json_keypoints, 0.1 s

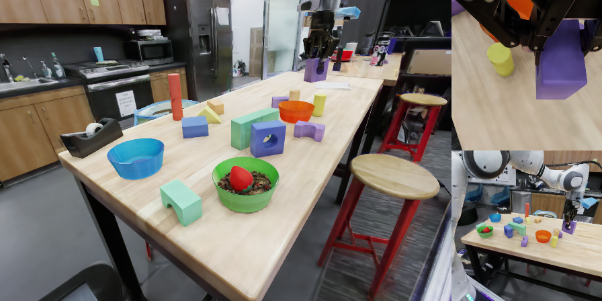R 558 -380 158, -2 -3 -100, 96 -28 -1, 36. Camera 156 430 276, 65 -58 -48, -67 -74 -2
{"arm": {"points": [560.3, -377.5, 278.0, 531.1, -372.8, 158.4, 584.5, -388.2, 157.7]}}

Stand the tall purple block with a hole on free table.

{"arm": {"points": [555.8, -407.6, 253.2, 546.4, -405.0, 133.2, 566.0, -410.3, 133.2]}}
